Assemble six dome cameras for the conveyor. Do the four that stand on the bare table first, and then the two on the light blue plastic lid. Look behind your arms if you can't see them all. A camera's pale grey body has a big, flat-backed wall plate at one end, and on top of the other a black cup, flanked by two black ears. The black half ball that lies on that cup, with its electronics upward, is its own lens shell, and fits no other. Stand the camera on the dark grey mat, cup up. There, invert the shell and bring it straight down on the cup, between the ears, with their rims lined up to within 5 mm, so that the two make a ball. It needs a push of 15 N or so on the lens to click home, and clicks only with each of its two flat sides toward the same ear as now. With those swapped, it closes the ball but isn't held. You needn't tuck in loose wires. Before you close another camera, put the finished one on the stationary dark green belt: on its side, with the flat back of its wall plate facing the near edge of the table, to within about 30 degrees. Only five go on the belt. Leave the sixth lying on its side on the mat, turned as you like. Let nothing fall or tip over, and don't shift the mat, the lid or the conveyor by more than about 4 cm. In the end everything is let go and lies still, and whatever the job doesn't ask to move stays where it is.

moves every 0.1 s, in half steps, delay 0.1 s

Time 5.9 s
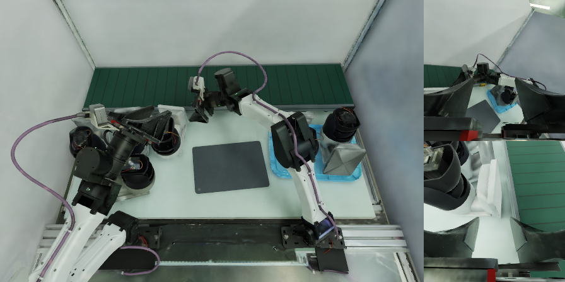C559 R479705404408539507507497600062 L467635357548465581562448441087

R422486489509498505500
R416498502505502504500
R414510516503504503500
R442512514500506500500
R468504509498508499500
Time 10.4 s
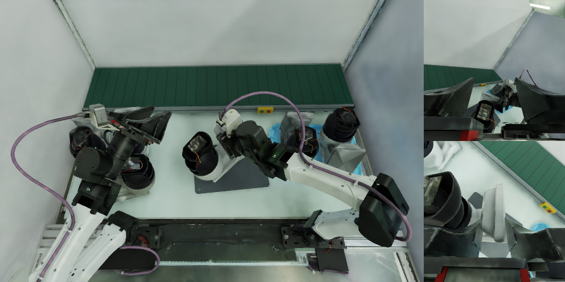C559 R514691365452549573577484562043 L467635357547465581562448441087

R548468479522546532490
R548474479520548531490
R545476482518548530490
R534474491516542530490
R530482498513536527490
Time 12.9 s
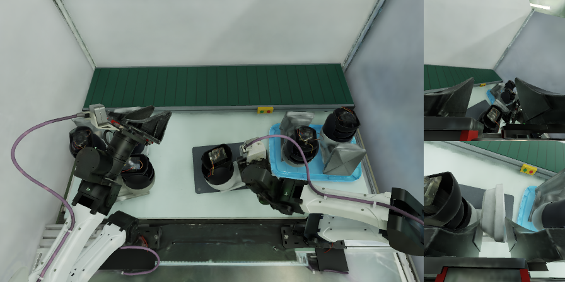C559 R531701351481539590596487526043 L467635357547465581562448441087

R491488503503500505490
R493494502
R494496500
R496498501
hold
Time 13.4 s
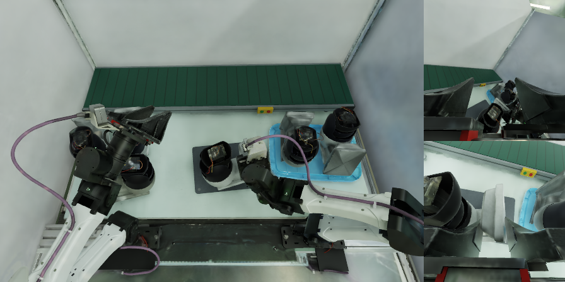C559 R530699352480536591596490525043 L467635357547465581562448441087

hold
R501516498507502506490
R503534497514504515490
R505550497513504512490
R506562495508502507490
R499540498
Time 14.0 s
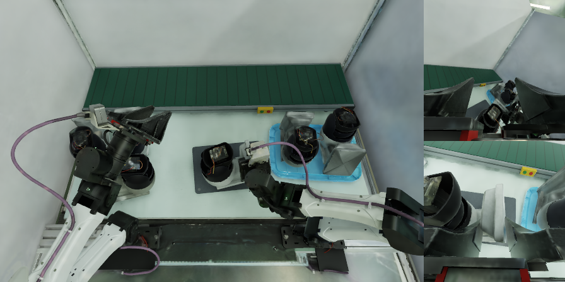C559 R531704352481531593597494522043 L467635357547465581562448441087

R494518500
R497516495
R500516494
R502518492
R502522492498498493490
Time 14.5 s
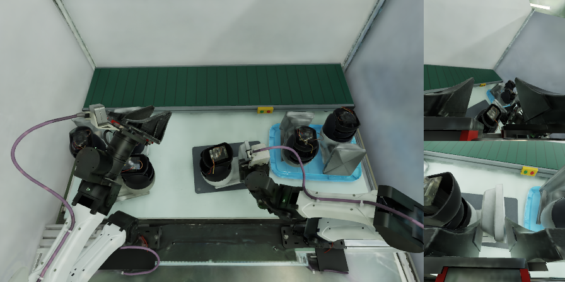C559 R530705353480528594598498521043 L467635357547465581562448441087

R504520493498498493519
R502514494497498495519
R503510497499498496519
R509524492495496488500
R513530491493496483500
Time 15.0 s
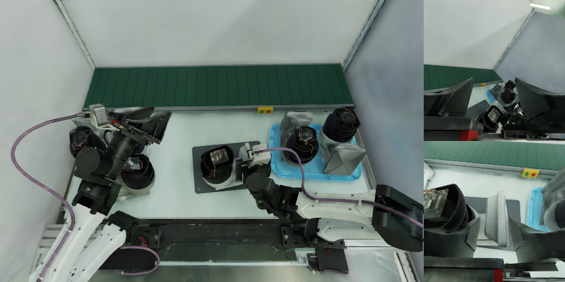C559 R529703353479524595598502521061 L467635357547465581562448441087

R516534490491496481500
R513530491493496481500
R523520465493496483500 L502496488501508496500
R530508440495496488500 L504492474502516492500
R537492419496498493500 L505490462505524491500
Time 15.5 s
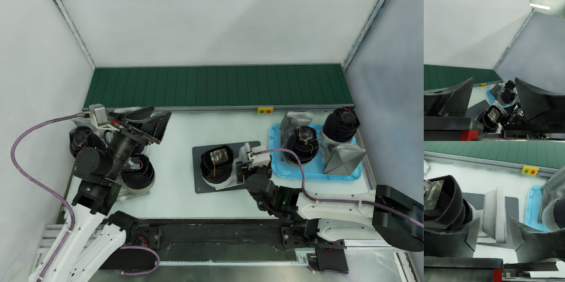C559 R530706350478527594597498523061 L467635356548465581562448441087

R540490435499506496500 L507490462505524491500
R547488441497504489525 L515486450506534487500
R544480442496498484525 L519482437509542484500
R534472456497498489518 L519484445508538486500
R511456483497486491500 L517478436509542484500
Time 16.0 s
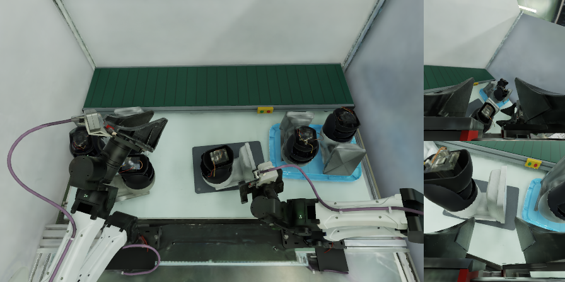C559 R534704335471530591595496532085 L467634350554460574551446433087

R499460510494478486500 L522474427511548484500
R480458517491462481500 L516480440508540488500
R464448516489450480500 L514484454507530492500
R445444511489438482500 L514488469504520495500
R438444506489432482500 L510494480502514499500
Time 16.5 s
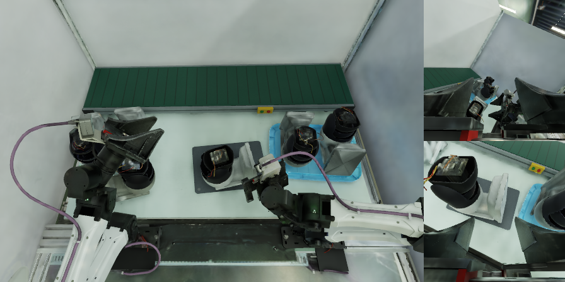C559 R534698337462537585589491544085 L468631342563452561534447423087

R439448502487428481500 L508498488501508498500
R442448499485428479500 L505500491500506500500
R450454500484428476500 L504502495
R457458498482428476500
R469462499480430475500
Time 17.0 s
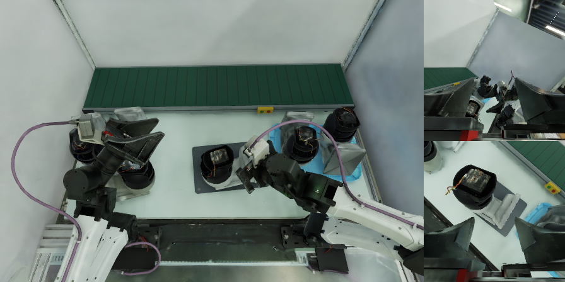C559 R528690341443550565570487570085 L469630340565451558531447421087

R478462498481432473500
R484462497481432473500
R488466498479434473500
R488478498479434473500
R486486498477436472500
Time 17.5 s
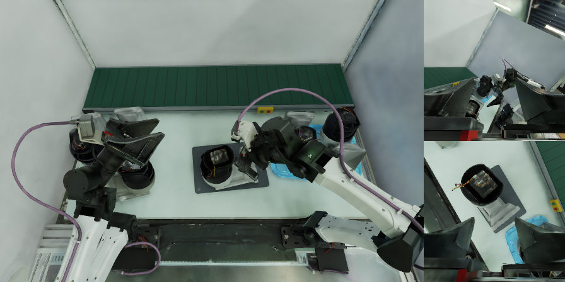C559 R525684346438568539542487590085 L469630340566451558530447421087

R478498496478436475500
R471502498480436477500
R465508498482438482500
R465510498485444487500
R468508497486452492500
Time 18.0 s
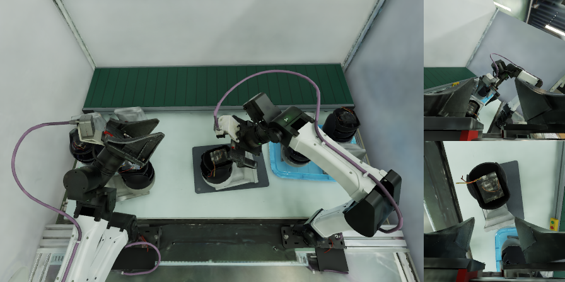C559 R520685349444582510508493599085 L469630340566451558530447421087

R478500491489466497500
R480496492490472499500
R480494492491476502500
R475494493491476502500
R473496494491476502500
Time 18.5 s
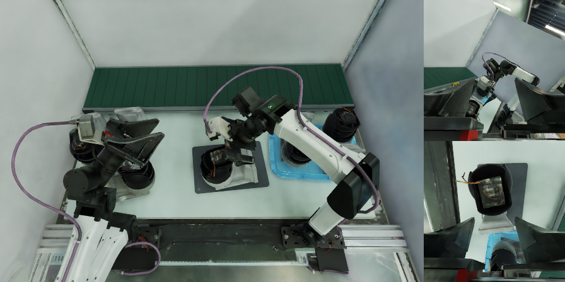C559 R517688351449586498492497600085 L469630340566451558530447421087

R473498492489476501500
R473496492489476501500
R476494491489480503500
R481492488491484503500
R486490485492488506500
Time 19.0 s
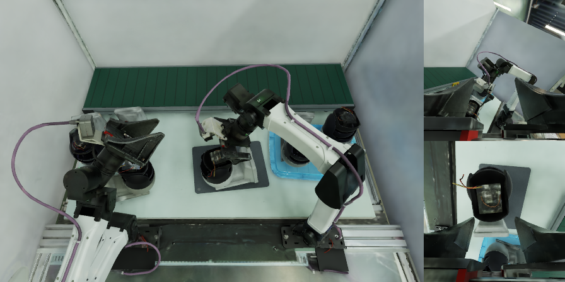C559 R514690353452588491482500598085 L469630340566451558530447421087

R488488484492492506500
R488488486491492508500
R487486488491494508500
R487486488493494508500
R488488490494496507500
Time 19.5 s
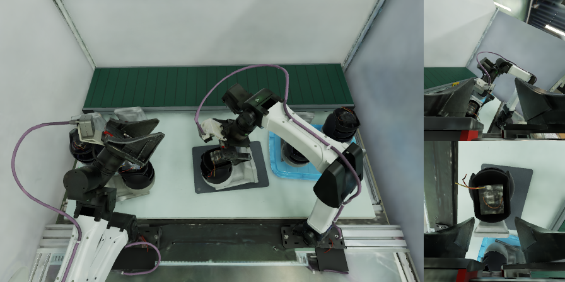C559 R514689352452587489479501598085 L469630340566451558530447421087

R492494491494496505500
R495500494
hold
hold
hold
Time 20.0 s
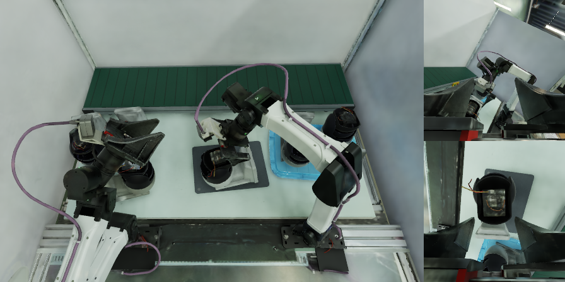C559 R512688350450585486477503597085 L469630340566452558531447421087

hold
R498506499502502501500
R494510498504502501500
R490514497507500504500
R489518495507500504500
R492512498507502504500
R496498501509504505500
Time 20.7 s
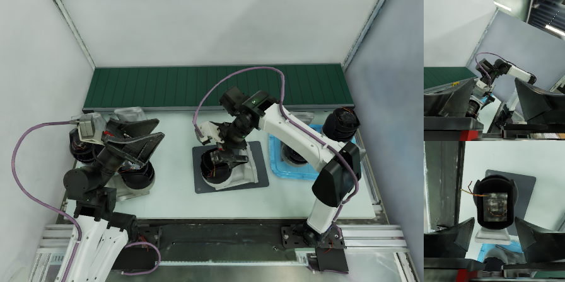C559 R511692349451585484475503597085 L469630340566452558531447421087

R499488504509506505500
R504488501507506504500
R502494499504504501500
R501500498
R497506497501502498500
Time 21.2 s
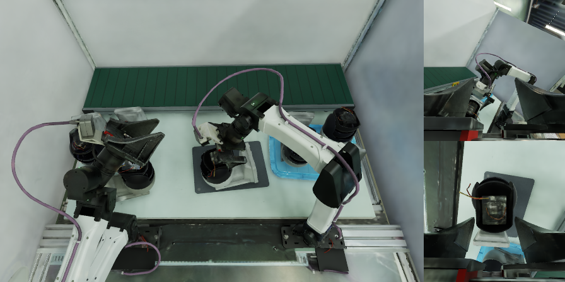C559 R510692350449585486475501597085 L469630340566452558531447421087

R495512496
R495516496497502495500
R494520498497502495500
R498518501497502495500
R499518504497502495500
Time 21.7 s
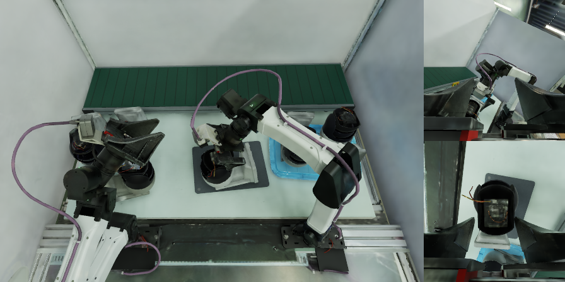C559 R509692349449585485473501596085 L469630340566452558531447421087

R501518504497504495500
R501516504497504495500
R501516504499504496500
R501516504499504496500
R501514504
R503514503
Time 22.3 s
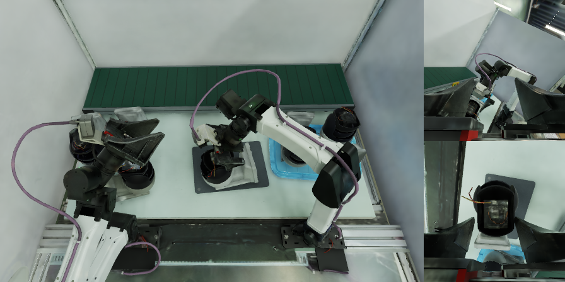C559 R508693349449585485474502597085 L469630340566452558531447421087

R503510503
R504506501
hold
hold
hold
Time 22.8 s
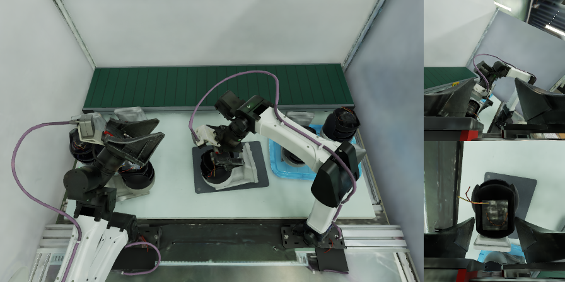C559 R508694349451586485475502597085 L469630340566452558531447421087

hold
hold
R500498500500498500460
R500498500500498500460
R500498500500498500460
R501498498500498500460
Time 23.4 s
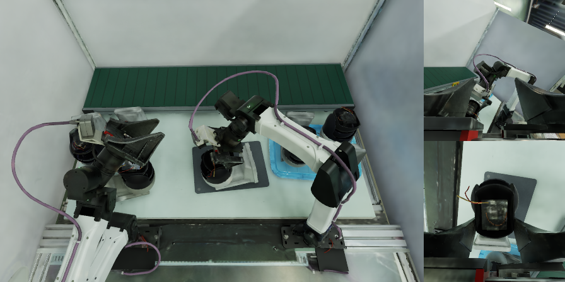C559 R509695349451586485475502597073 L469630340566452558531447421087

R501498498500498500460
R501498498500498500460
R498468499
R496440499
R492412498
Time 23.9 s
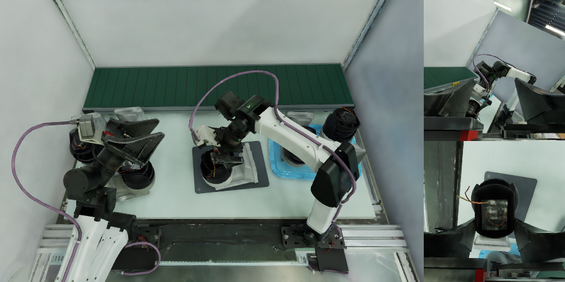C559 R509694349451586485475503597073 L469630340566452558531447421087

R492396498
R507410506495510509490
R522430517487520515490
R535460529479532523490
R538468541474540530490
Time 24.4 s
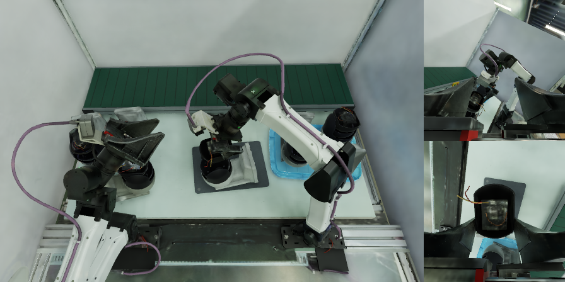C559 R507679351448584487477501597073 L469630340566452558531447421087

R530466545474542538490
R522460538477542543490
R510446528481540549490
R502438521483540551490
R495434511483538551490
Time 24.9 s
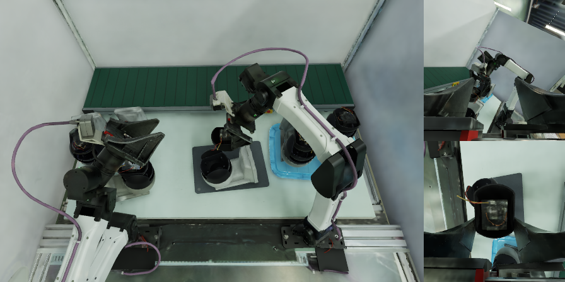C559 R516680360434575490504517598073 L469630340566452558531447421087

R489432507480538552490
R484434499478538552490
R481432494476538551490
R477428487476536551490
R474424482476536551490
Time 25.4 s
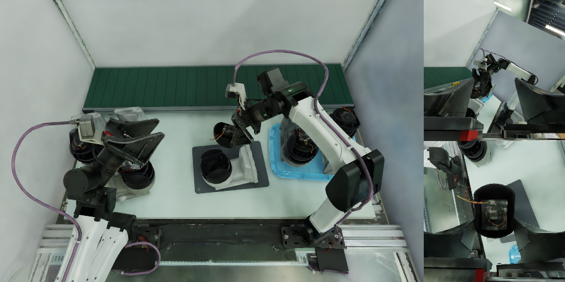C559 R516677360419559498524535591073 L469630340566452558531447421087

R473422479476534551490
R475422478474534551490
R473422477476532553490 L518520495488508498500
R476422476476530553490 L536542492476516497500
R477424472475526555490 L552562488464522493500
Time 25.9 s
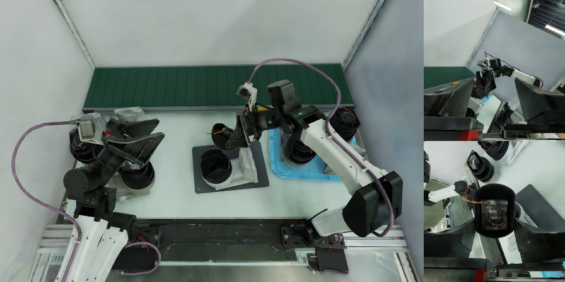C559 R514673354410542509534558574073 L470631339567452557529446421087

R476420470476522558490 L556578496456522493500
R475420463480518561490 L553582503454518494500
R479422460480518561490 L550578507452516494500
R481420459482516561490 L551574505452516492500
R486416464484518562490 L553574505450518491500
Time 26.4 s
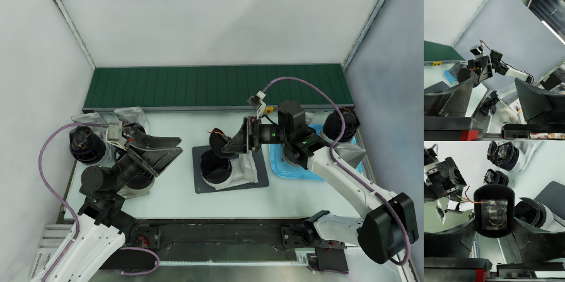C559 R511671346404521516527581553073 L482644335577463553514430430087

R488416469486518561490 L553574505452518492500
R493418475489520557490 L548566506456516493500
R496420480493518552490 L539546503465514492500
R500426492502516542490 L534520504474510488500
R504432501507512531490 L529502507483506487500
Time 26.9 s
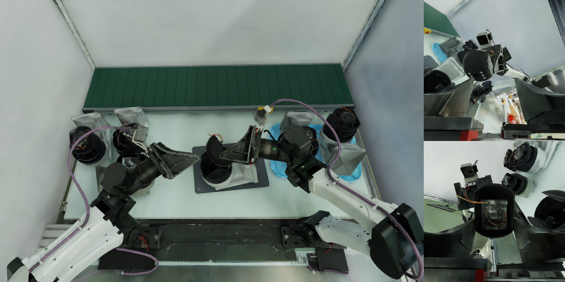C559 R508668339402501522509593537073 L492659334583478551508414450087

R506440508512512522490 L529494509489504488500
R508448507513510519490 L522492509493502489500
R507454504514508517490 L519488508495502490500
R508456502514506515490 L517484505495502488500
R506460502513504512490 L518484503495504488500
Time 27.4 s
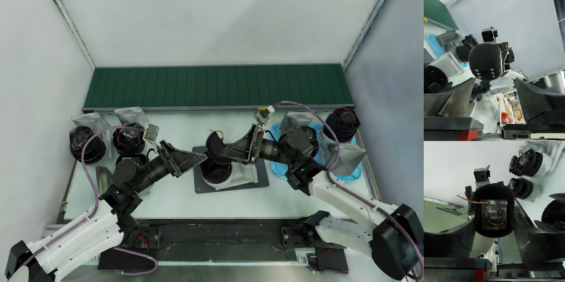C559 R508664339403495525504593536073 L497661336584481550506410457087

R504472501510504509490 L518484503495504488500
R504484501507502506490 L514482502497502489500
R501494502 L508478500499502489500
L502474499501500490500
R499506502 L501474498501500490500
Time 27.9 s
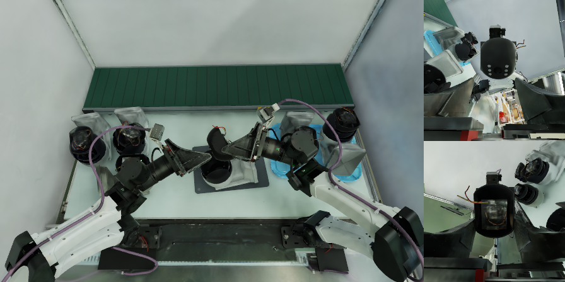C559 R509659339404488526500591541073 L499663336585482549504409460087

R499508502 L501476498501500490500
R499508502 L501476498501500490500
R499506502 L501478498502500492500
R499506502 L500484500502500494500
R499506502 L502490501
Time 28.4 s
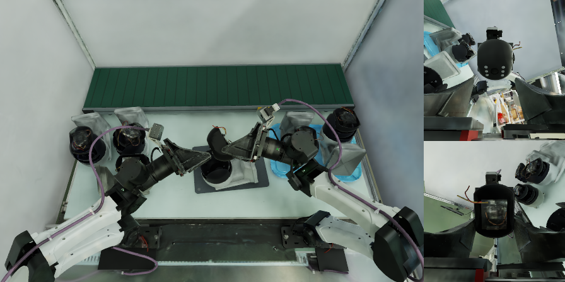C559 R509659339404487526499591541073 L499661336584479549501409459087

R499506502 L502492501
R499506502 L502494501
R499506502 L500496500
R499506502 L500496500
R500504500
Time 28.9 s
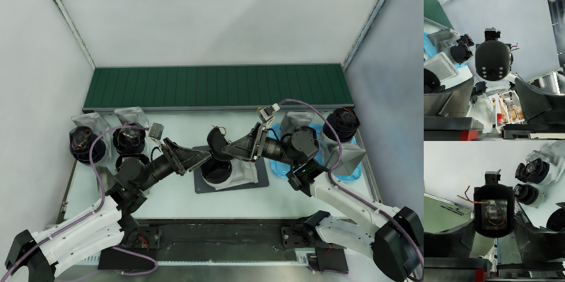C559 R509659339404487526499591541073 L499660336584478549500409459087

R500504500
hold
hold
hold
hold
hold
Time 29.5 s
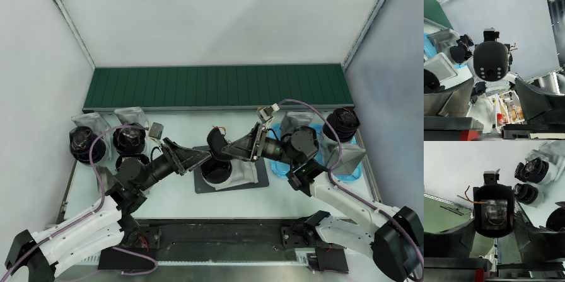C559 R509660339404488527500591541073 L499659336584478549500409459087

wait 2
L501502504501500498500
L503504509501500496500
L505506512504500495500
L504506514504500493500
L500506506504500493500
L498504501504502495500
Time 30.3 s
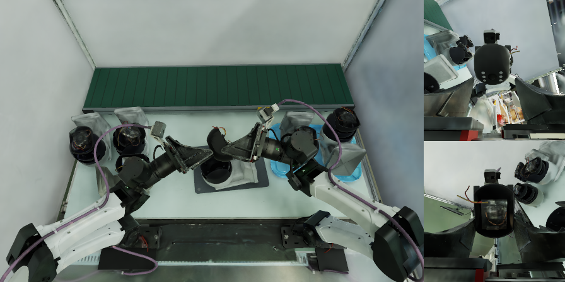C559 R509660339404488526500591540073 L501659338584476549499409458087

L494508498
L494514498
L501514502
L509514505497502503500
L514512508497504503500
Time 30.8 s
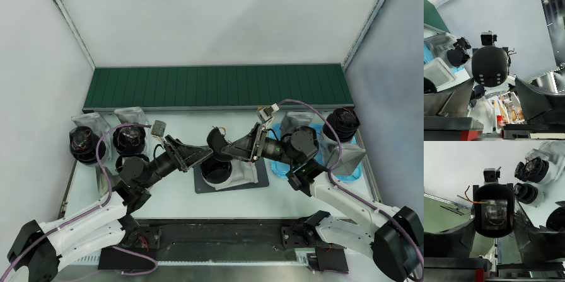C559 R509660339404488526500591540073 L501658338583473549496410457087

L517510507496504505500
L517498507
L516484503500504500500
L513484504
L510486503
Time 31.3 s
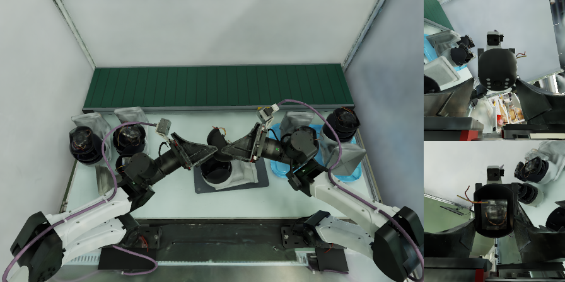C559 R509660339404489526500592540073 L504661341584478549499408460087

L506492500
L505494497
L503494497
L503494497
L503494497
L503494497
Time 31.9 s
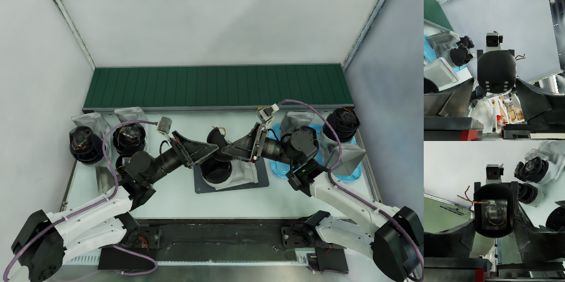C559 R509660339404489526500592540073 L504660342584478549499408460087

L503496497
hold
hold
hold
hold
L500502500499502502460
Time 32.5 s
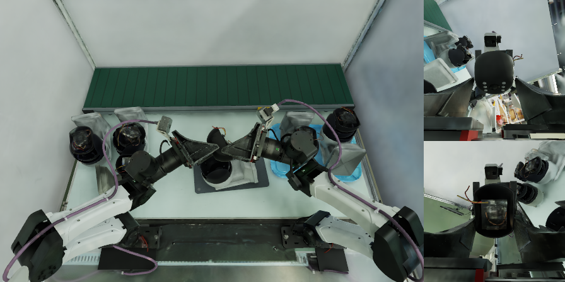C559 R509660339404489526500592540073 L505659341584477549498409459087

L500502500499502502460
L500502500500502500460
L500502500500502500460
L500502500500500500460
L501502498500502500460
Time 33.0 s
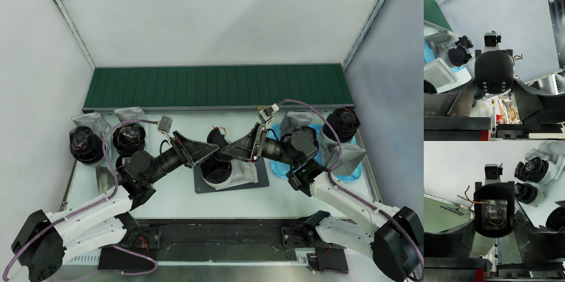C559 R509660339404489526500592540073 L505659341584477548498409460073

R500498500500500500514
R500498500500500500514
R500498500500500500513
hold
L495490503
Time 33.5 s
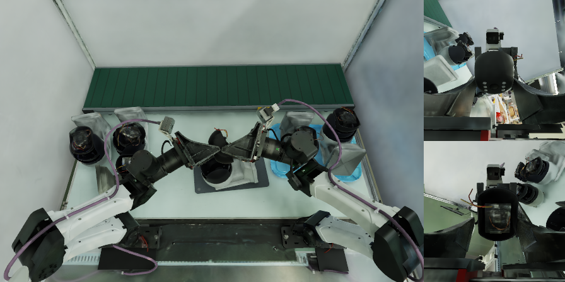C559 R509660339404488526500591541085 L506661340586479546499408460073

L495490503
L495492503
R530502498497502497500 L495492503
R559504497495504496500 L494492505
R585504496493504496500 L495492503
R574500518482506490500 L492502500504500507490
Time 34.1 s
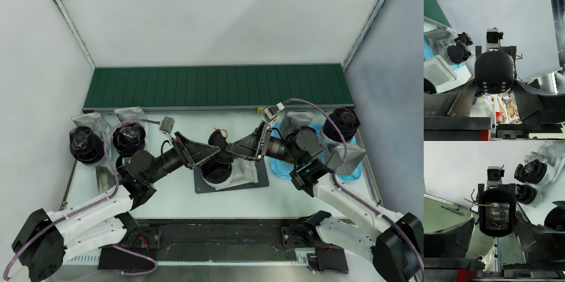C559 R514658340405487529501591542085 L506660340586478546498408460073

R549500540470506487500 L486512498507504519490
R526500558459506484500 L482520497509506526490
R520490571460508482500 L489522497513510533490
R520496581458510481500 L499524496516516538490
R519502577458510481500 L507528496515518542490
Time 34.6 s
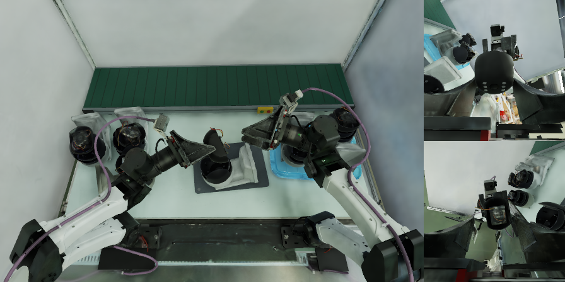C559 R524653350407496538508595530085 L502660341587483546505410457073

R516520580461508478500 L509532497514520544490
R514538579459506475500 L509538497511520545490
R512546579462506474500 L507542498511520545490
R512564572463506470500 L505544497511520547490
R514574565466506467500 L502544499513522548490
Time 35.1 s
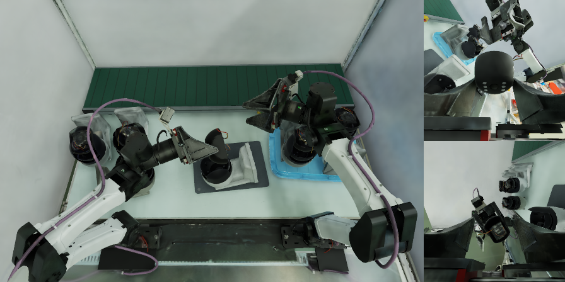C559 R526653367411515543520598508085 L503661341593498538519417448073

R514572552472506469500 L503540497512520543490
R519582549473508465500 L501540496511520545490
R522590546472508460500 L499544496513520548490
R520580537477508464500 L500540494510520543490
R522586538476508461500 L498540493512522543490
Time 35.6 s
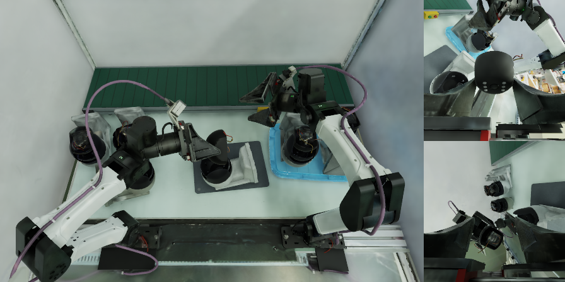C559 R528665378417537542537592491085 L504664343593517532533428440073

R525590535474508461500 L497544491510522545490
R521580534477508464500 L497540491509522540490
R516560522483504474500 L497538491511522545490
R513540504489502482500 L497542489512524550490
R509518497495500490500 L498542491514526557490
